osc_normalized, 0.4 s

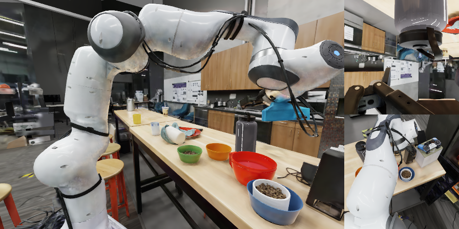R 443 505 246, -41 80 -43, -89 -46 0, 89. Camera 440 -202 320, -50 85 -15, 87 50 -3

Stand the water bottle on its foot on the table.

done
